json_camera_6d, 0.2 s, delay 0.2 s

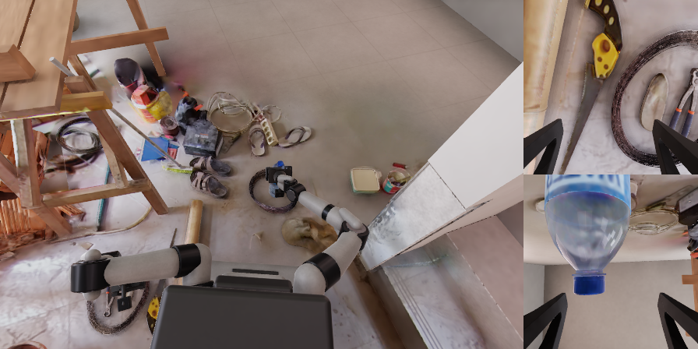R 73 -30 1303, -10 -43 90, -100 5 -8, 74. L -509 462 1089, 3 70 72, -96 22 -18, 73. Camera 1415, 3 -52 -85
{"right": {"position": [0.073, -0.030, 1.303], "rotation": [0.012, 0.902, 0.432, -0.995, 0.053, -0.084], "gripper": 0.074}, "left": {"position": [-0.509, 0.462, 1.089], "rotation": [0.279, 0.682, -0.676, -0.960, 0.218, -0.176], "gripper": 0.073}}

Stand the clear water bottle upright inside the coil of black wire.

{"right": {"position": [0.087, -0.012, 1.230], "rotation": [0.004, 0.895, 0.447, -0.997, 0.038, -0.067], "gripper": 0.075}, "left": {"position": [-0.509, 0.462, 1.089], "rotation": [0.279, 0.682, -0.676, -0.960, 0.216, -0.178], "gripper": 0.075}}
